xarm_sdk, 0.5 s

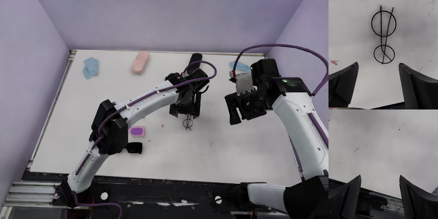R 267 -284 173, 30 12 -95, 36 -93 0, 64. L 328 -96 77, 28 -18 -94, -14 -98 15, 69. Camera -46 -12 778, 49 1 -87, 3 -100 0
right.set_servo_cartesian([267.5, -284.0, 172.6, -179.9, -19.0, 20.9])
right.set_gripper_position(639)
left.set_servo_cartesian([327.7, -96.2, 76.8, 171.2, -17.5, -5.3])
left.set_gripper_position(685)

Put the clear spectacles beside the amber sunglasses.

right.set_servo_cartesian([267.3, -284.0, 172.6, -179.9, -18.9, 20.9])
right.set_gripper_position(628)
left.set_servo_cartesian([312.4, -110.9, 41.2, 172.5, -16.3, -5.1])
left.set_gripper_position(694)
